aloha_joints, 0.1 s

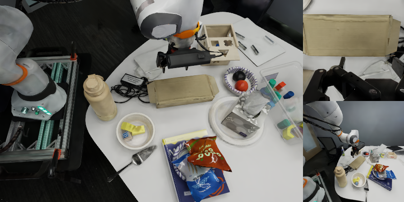R joints -19 12 25 -130 -8 141 -85, 531 48 165, 0 0 -100, -100 -8 0, 86. Camera 409 -407 804, 3 45 -89, 100 -6 0
[-0.339, 0.212, 0.430, -2.274, -0.143, 2.470, -1.477, 1.00]

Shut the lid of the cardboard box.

done
